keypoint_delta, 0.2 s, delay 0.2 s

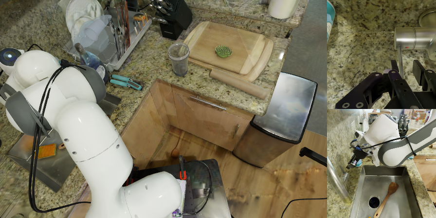R -795 671 577, -59 75 31, -47 -1 -88, 30. Camera 983, -13 87 47, 99 15 0

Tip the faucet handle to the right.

R448519523501499507496499500
